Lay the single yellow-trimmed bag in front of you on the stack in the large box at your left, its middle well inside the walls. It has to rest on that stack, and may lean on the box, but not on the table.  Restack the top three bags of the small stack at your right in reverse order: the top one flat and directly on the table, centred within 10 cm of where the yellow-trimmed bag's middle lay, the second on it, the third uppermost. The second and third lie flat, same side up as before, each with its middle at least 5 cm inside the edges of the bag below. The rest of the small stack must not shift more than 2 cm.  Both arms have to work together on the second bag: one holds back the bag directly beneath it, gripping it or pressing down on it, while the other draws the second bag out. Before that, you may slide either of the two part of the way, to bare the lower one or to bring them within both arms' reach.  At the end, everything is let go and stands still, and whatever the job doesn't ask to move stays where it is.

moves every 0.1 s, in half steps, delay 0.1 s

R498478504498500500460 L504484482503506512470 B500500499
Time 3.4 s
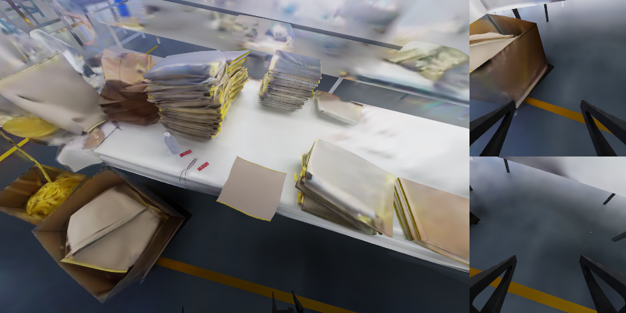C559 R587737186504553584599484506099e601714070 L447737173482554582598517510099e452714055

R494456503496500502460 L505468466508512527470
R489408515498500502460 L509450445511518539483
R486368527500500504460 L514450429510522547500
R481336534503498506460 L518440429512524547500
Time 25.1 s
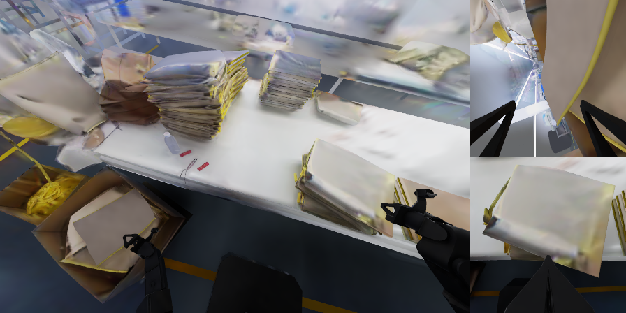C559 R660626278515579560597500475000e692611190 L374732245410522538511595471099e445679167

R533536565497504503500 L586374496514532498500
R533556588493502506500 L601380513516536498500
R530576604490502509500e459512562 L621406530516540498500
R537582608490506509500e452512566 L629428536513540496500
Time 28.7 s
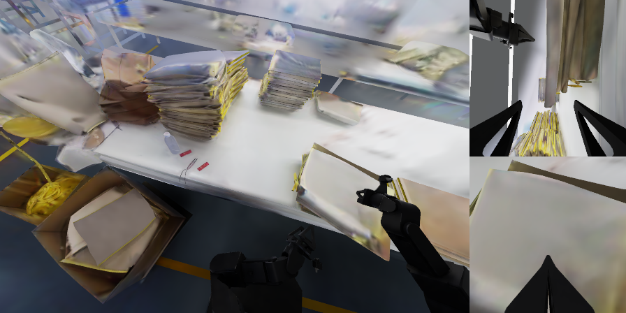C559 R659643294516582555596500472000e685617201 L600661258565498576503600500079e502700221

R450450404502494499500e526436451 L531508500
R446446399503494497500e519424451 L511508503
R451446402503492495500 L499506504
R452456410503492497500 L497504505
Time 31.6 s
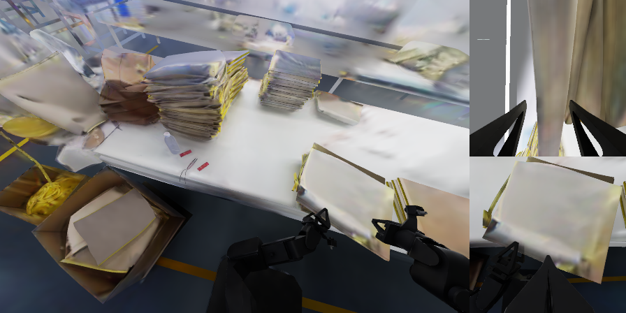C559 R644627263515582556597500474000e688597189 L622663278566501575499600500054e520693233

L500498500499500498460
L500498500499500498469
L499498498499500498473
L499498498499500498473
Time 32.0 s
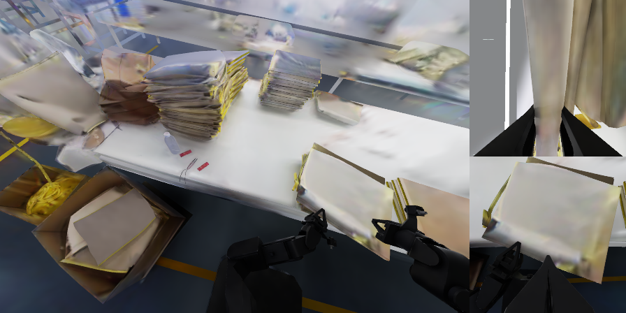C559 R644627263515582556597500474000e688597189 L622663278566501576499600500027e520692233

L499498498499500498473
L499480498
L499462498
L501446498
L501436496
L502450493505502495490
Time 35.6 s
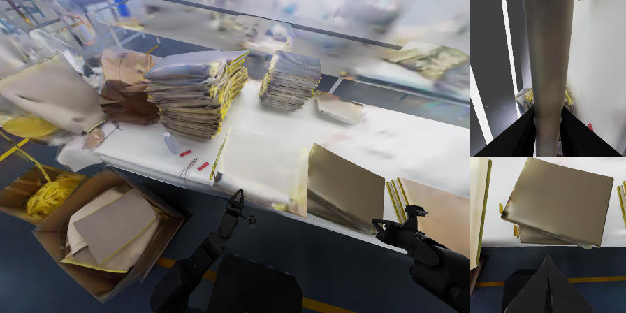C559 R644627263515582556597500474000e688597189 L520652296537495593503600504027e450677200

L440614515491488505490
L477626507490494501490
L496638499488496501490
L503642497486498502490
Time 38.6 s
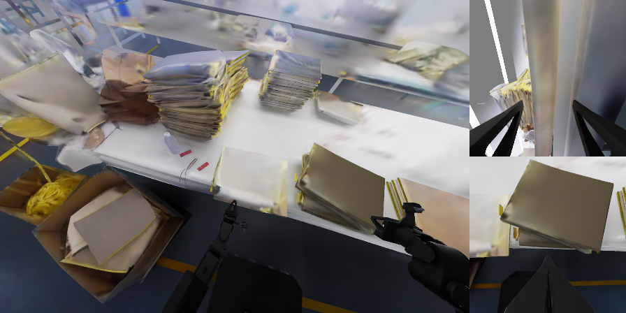C559 R646629268515580557597499477000e688599190 L519700291531502595499600498075e457691183

R562558607497508505500e485530535 L490470436
R559554614498506501500 L491472424
R559568614495506504500 L535458432503510497500
R561570614495508504500 L573440448503516497500
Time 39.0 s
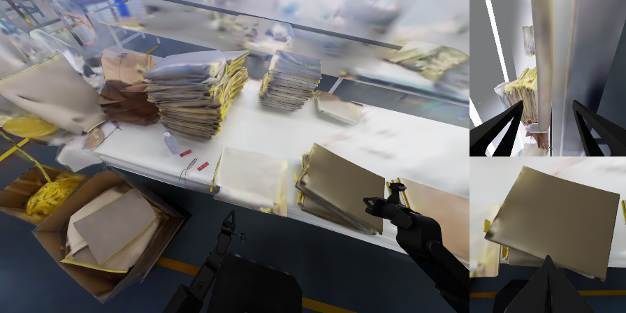C559 R656638288514580558597499477000e686605196 L517700277531503595499600497075e453688174

R563564613497510503500 L605414468507520496500
R565560613499510502500 L626408477507526494500
R559566598497508505500e444546566 L631396486510526493500
R554570582497510505500e441546562 L628398483510524491500
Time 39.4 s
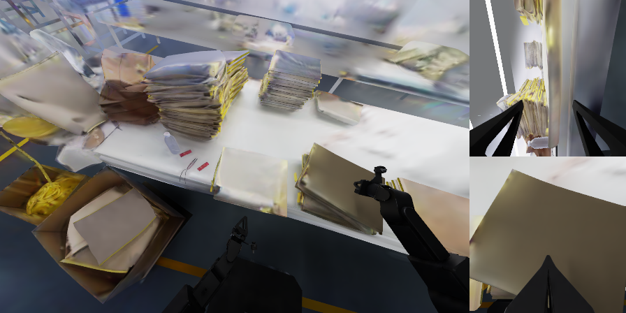C559 R666649310514581557598499478000e678611207 L534691271543505590496600496075e454689178

R539580549499510502500 L633408477507524490500
R522584521496508501500 L632410475507524490500
R505570505 L633416477507520490500
R501558502 L633426477507516490500
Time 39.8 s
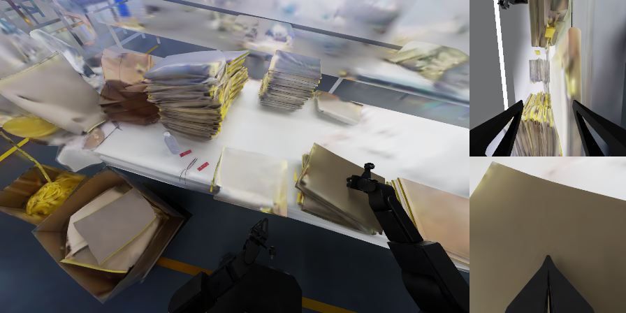C559 R672663318514582556597500475000e672619214 L558680267555505584496600496075e465696193

R495544504 L633444477507512490500
R493544504 L624458482506508492500
R492540502 L598472487503506495500
R492536500 L572480496
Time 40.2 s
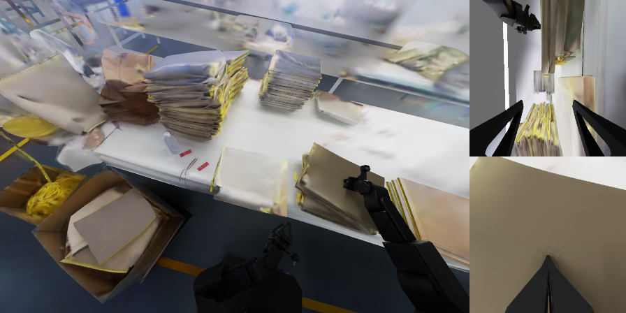C559 R673668319515581557597501474000e672622214 L582673263560502580500600498075e485703204

R473532493 L536484502
R458532483 L518486503
R440532478e509534493 L505484505
R430534474496494501500e509536493 L504484505
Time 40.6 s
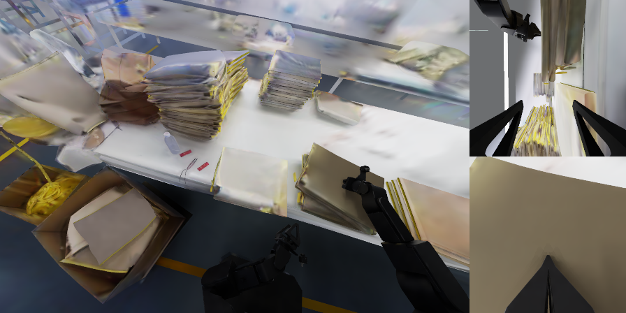C559 R671668318518580557596500471000e672623214 L588673262560502580500600498075e492705207

R430536474495494505500 L504482505
R432534473494492502500 L504482505
R453532480494494502500 L505484505
R471534487494494502500 L504490501
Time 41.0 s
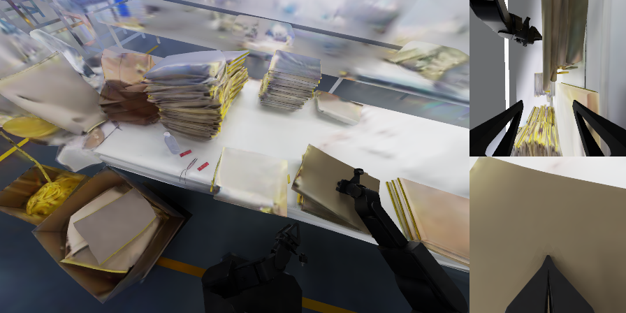C559 R661668315516580558596501472000e673625213 L588672263560501580500600499075e492705208

R491532490494498500500 L502496499
R495532491494500500500
R495532491494500500500
R493532491494498500500
R493532491494498502500
R495530491494500502500
R498530492494500500500
R477530486494500500500
R458530477494500502500
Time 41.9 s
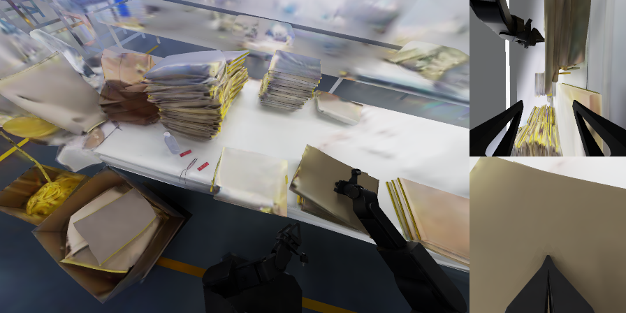C559 R659668314516580558596501473000e673626213 L589671263560500580500600499075e493705208

R440530473494496500500
R434532471494494500500
R434532473494494500500
R432532472494492500500
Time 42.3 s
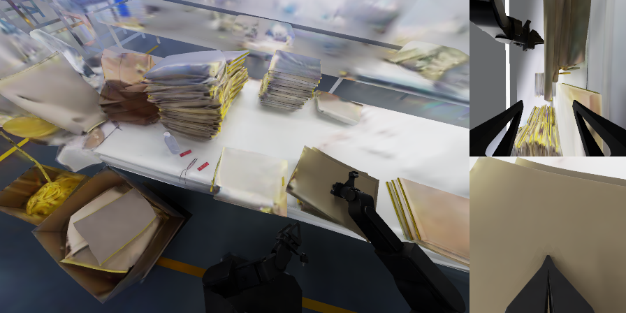C559 R652668310517580558595502470000e673627213 L589671263560500580500600499075e493705208

R428532473494492500500
R422532474494492500500
R421532477494492500500
R423530476494492500500
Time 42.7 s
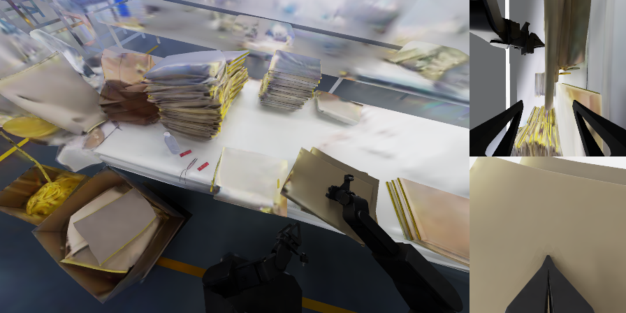C559 R645668306517580558595502470000e672627214 L589671263561500580500600499075e493705208

R443530483494492500500
R460530491494492500500
R475506493494494500500
R477480494494496500500
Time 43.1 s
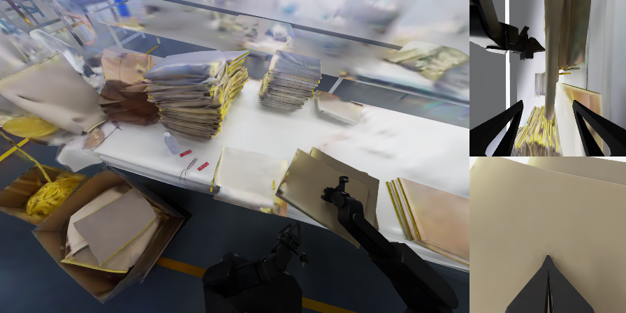C559 R639669304516580558596502471000e671627215 L589671263561500580500600499075e493705208

R481450497e491474507
R482424503e493464504
R484408502506496500500
R486388502510496499500
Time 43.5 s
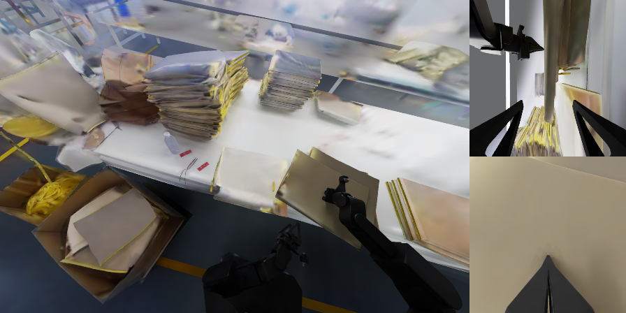C559 R637665301515584551596499472000e671624215 L589671263561500580500600499075e493705208

R489388470510498499500
R495398439508500500500
R501404416508496498500
R504402410507496496500
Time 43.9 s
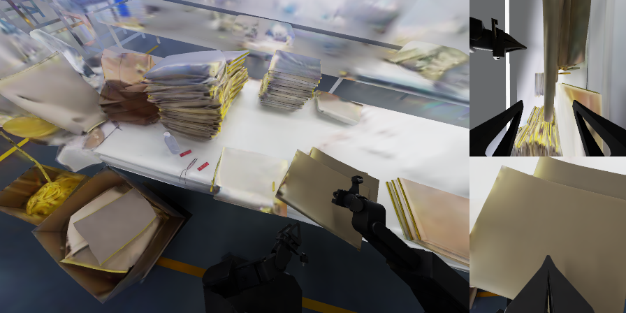C559 R635649293514584553596502472000e674614211 L588671263560500580500600499075e493705208

R498406413507496496500e530408444
R494412419507496496500e520406445
R499428438507496494500
R500448456505496496500
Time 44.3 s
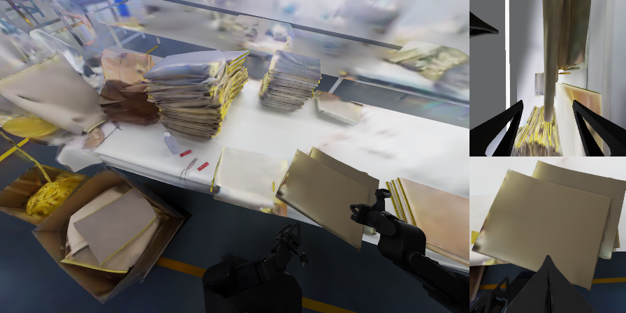C559 R635633276514583554596501473000e680600202 L588671263560500580500600499075e493705208

R500478477
R500486492e499476488
R502484499e496478493
R504476501505502496500
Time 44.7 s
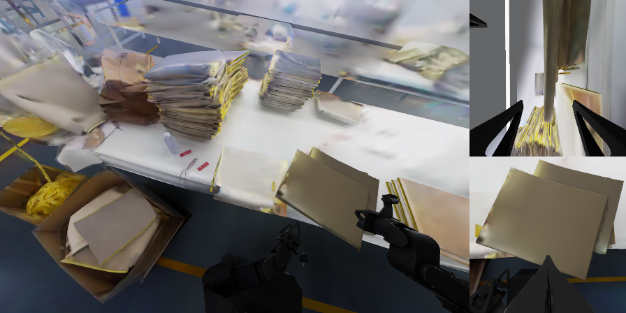C559 R635632271513583553597501475000e681596199 L588671263560500580500600499075e493705208

R502480501506502498500
R502482501
R501486502
R501490502
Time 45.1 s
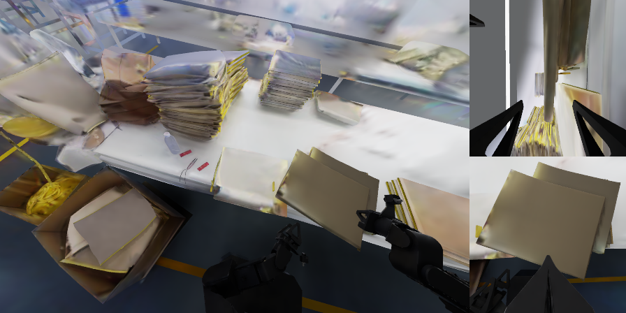C559 R635630271514583554597500474000e681595198 L588671263560500580500600499075e493705208

R502494501
R500496500
hold
hold
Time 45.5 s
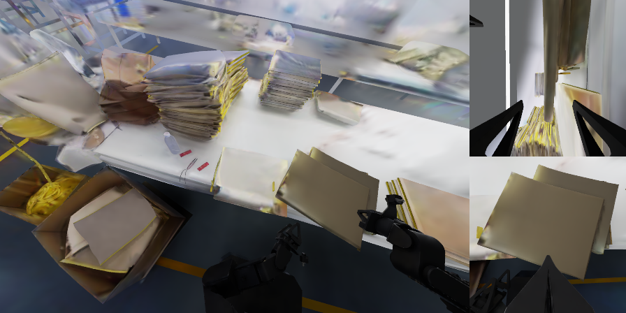C559 R635629271515582555597500474000e681594198 L588671263560500580500600499075e493705208

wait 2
R522508504498502501500
R542516509499504502500
R581532515495512505500
R605548520492514508500e540530464
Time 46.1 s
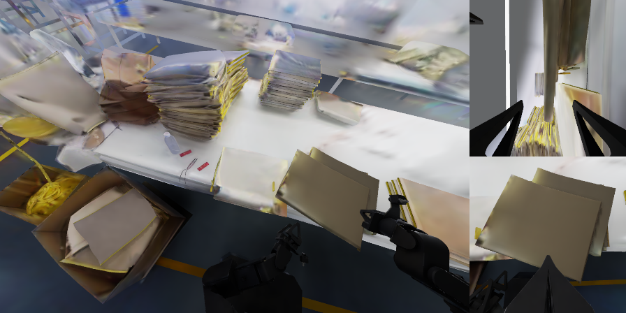C559 R639629272515581556597500475000e683595195 L588671263560500580500600499075e493705208

R625562523491518511500e541538461
R633564521488520510500
R633568523488520510500
R631570523488520510500
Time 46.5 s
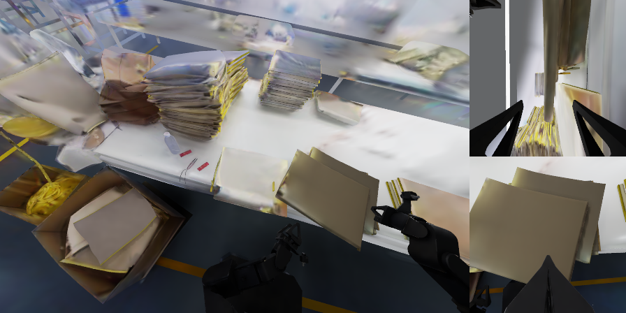C559 R661636277515583553595503468000e690601188 L588671263560500580500600499075e493705208

R635566522489522512500
R635568520489522512500
R634568518489522512500
R633570516491520511500
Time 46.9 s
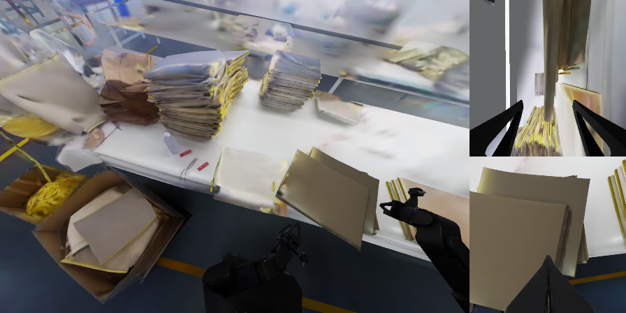C559 R684645282517586548592505460000e693607186 L588671263560500580500600499075e493705208

R611578512493518510500
R587588505493518510500
R546596500492510508500 L511500526500502500500
R519596501493506506500 L522498550502504499500
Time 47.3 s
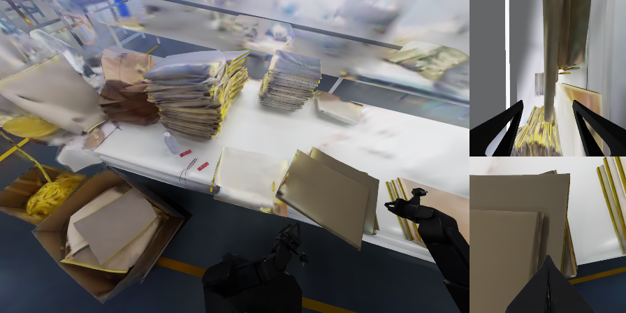C559 R704658285518588544588506452000e694612187 L589671263561500579500600500075e493704209

R500592500495502505500e501556510 L532502576500502500500
R494588500496502507500e501558510 L538510583498502501500
R490572503 L541512580
R490556503 L540512574
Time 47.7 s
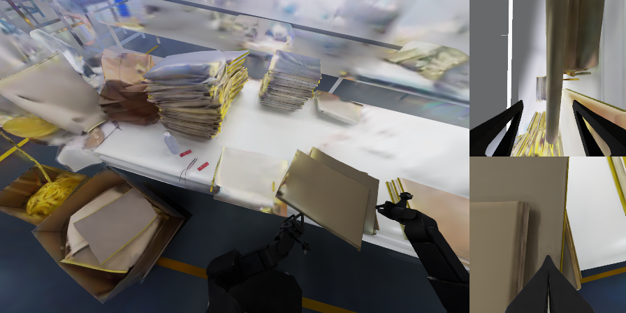C559 R706672284517589542586507450000e695620188 L596670275564498577501600502075e498701217

R490544507 L540512559
R487548506 L539510551
R486546502 L521512531496500501460
R485540500495500504500 L510512512496500501460
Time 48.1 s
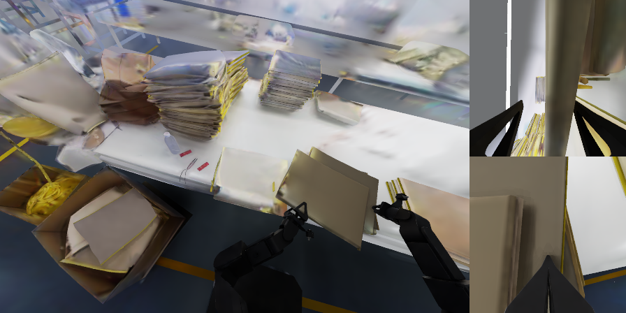C559 R707676285518588544586508450000e695623188 L602669286563498578501600501068e505699223

R487536499495498504500 L501510502498500501460
R485536500495498504500 L502510499498500501460
R485536498495500504500 L502508499498500501473
R485536498493500504500 L501508498498500501480
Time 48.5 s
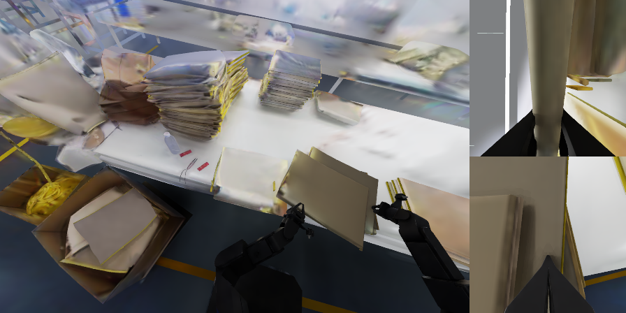C559 R707676285517588544586508450000e695623188 L603670287563499578501600501021e506698224

R485530500495498504500 L501506498498500501480
R485530500495498504500 L501506498498500501480
R487530499494498502500 L501504498
R487528499494498502500 L501502498
R487530499495498504500
R485530498495498504500
R487530497494498502500
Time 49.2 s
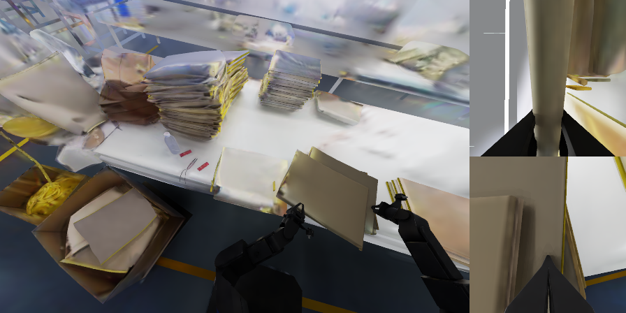C559 R707677285517588544586508450000e695624188 L603670287563499578501600500021e505698224

R487530497494498502500
R487530497495498504500
R485530498495498504500
R487530497494500502500 L475500493500498500490
R487530497494498502500 L450500485500496500490
R485530498495498504500 L418500473502494499490
R487530498495498504500 L393500476502490499490
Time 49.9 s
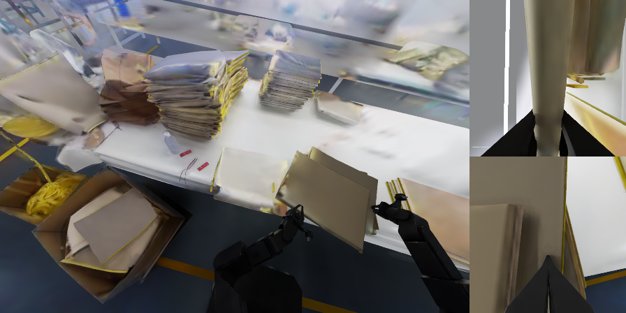C559 R707677285518588544586508450000e695624188 L600671284563500577501600500020e502699222

R489530497494498502500 L387498476502488501490
R489530497494498502500 L393494474502490501490
R489530497495498504500 L393490476502490499490
R488530495495500504500 L391492481502488501490
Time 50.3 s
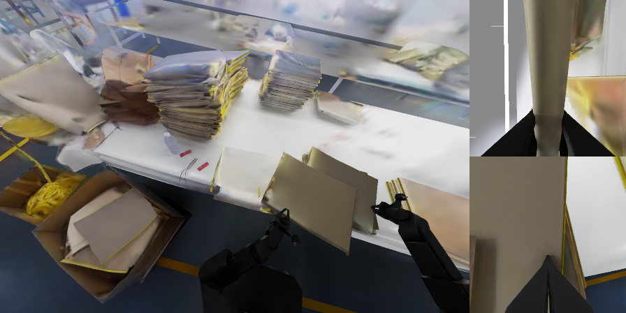C559 R707677285517588544586508450000e695624188 L580671280559500581501600499021e486699213

R488530495494500502500 L390494488502488501490
R489530497494498502500 L390492492502488501490
R489530497495498504500 L381492499504486501490
R488528495494498502500 L374492505505484503490
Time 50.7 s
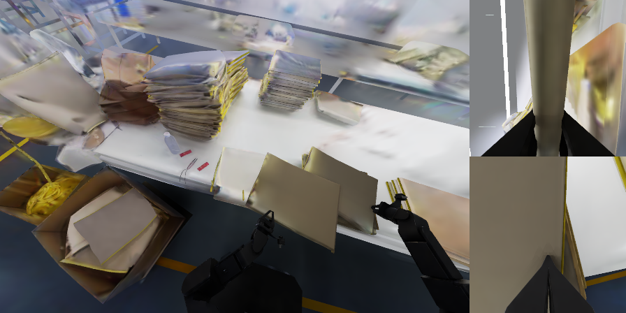C559 R707677285518588544586508450000e694624188 L560672278552500585502600499020e470696203

R488526495494498502500 L374494511503484503490
R488526495494498502500 L376490517503484503490
R491526496494500502500 L375490521503482503490
R491526496494500502500 L373494528503480503490
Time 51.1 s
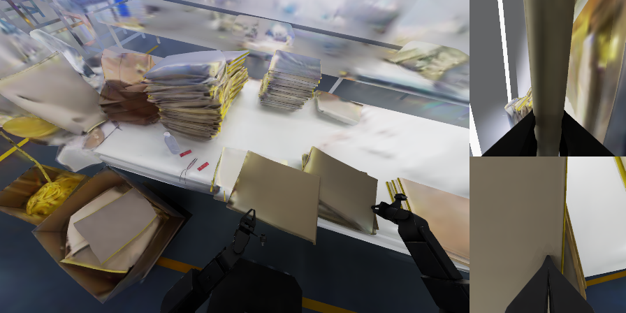C559 R707677285517588544586508450000e695624188 L537671280544500590503600499020e456688192

R489526497494498502500 L374508532501480504490
R489526497494498502500 L378518531501482504490
R488526495494498502500 L424550519500488506490
R488526495494498502500 L469578509499492504490
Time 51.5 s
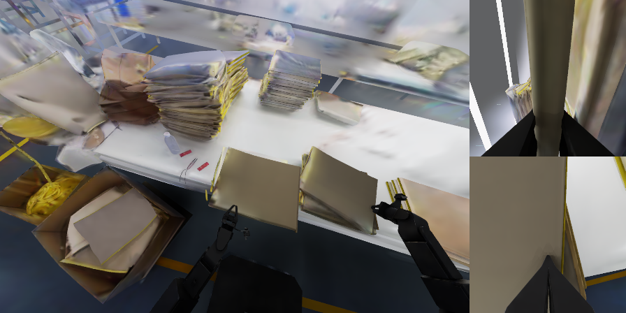C559 R707677285517588544586508450000e694624188 L516673284534498594502600501020e448682183

R489526497494498502500 L498576501
R491526496494500502500 L505572496494498500490
R488526495494498502500 L498548499
R489526497494498502500 L496538501
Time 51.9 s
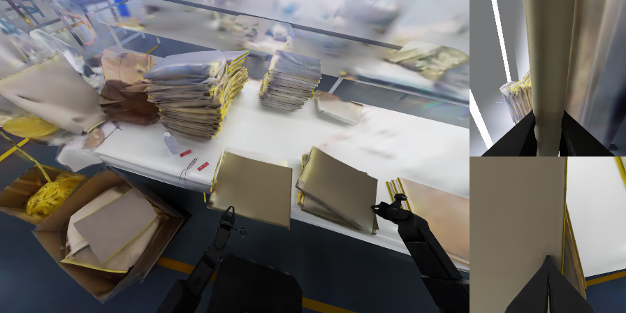C559 R707677285517588544586508450000e694624188 L515685285532499595502600500020e451686179

R490526494494498502500 L496524499501500502540
R488526495494498502500 L498516499499500502540
R490526494494500502500 L497508497499500502540
R490526494494500502500 L498508499499500502528
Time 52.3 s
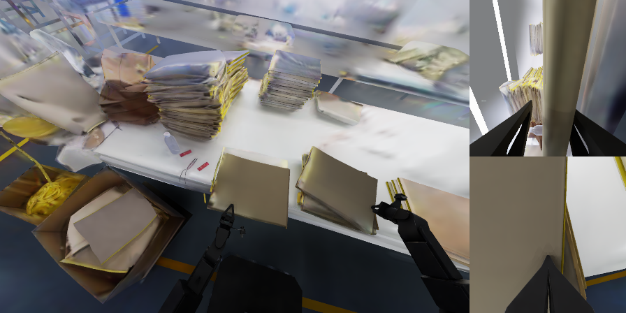C559 R707677285517588544586508450000e694624188 L515688286531498595502600501054e452687179

R489526497494498502500 L498508499499500502514
R489526497494498502500 L497508497499500502506
R488526495494498502500 L498506499
R490526494494498502500 L498506499
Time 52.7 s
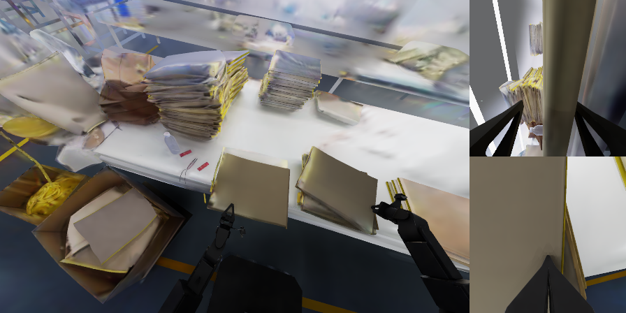C559 R707677285517588544586508450000e694624188 L515688285531498595502600501075e452687179

R489526497494498502500 L498504499
R491526496 L499504498
R488526495494498502500
R490526494494500502500
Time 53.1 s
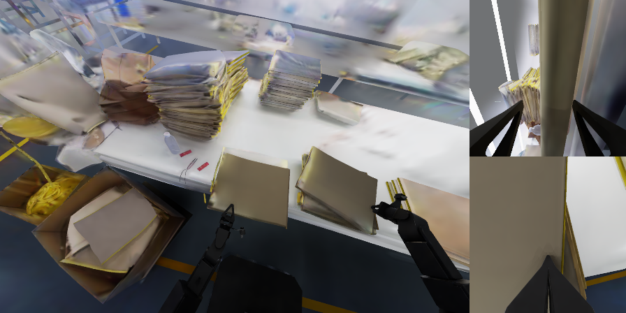C559 R707677285517588544586508450000e694624188 L515689285531499595502600501075e452687178

R490526494494500502500
R489526497494498502500
R489526497494498502500
R490526494494498502500
R490526494494498502500
R490500494 L495500481
R490474494 L489500462
R492444500 L489498447
R493420506 L491480446
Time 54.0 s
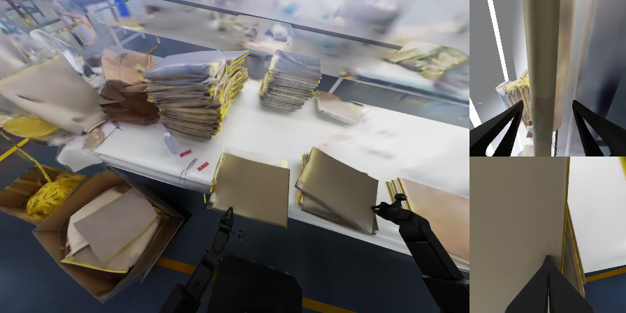C559 R706676284515590541586508449000e694623188 L513693280532502595501600498075e450685174

R469420538507492494500 L488472437506500498500
R442432566512486490500 L485478425
R409464590510480491500e455500567 L487482416
R401480599509478489500e445510578 L484480415
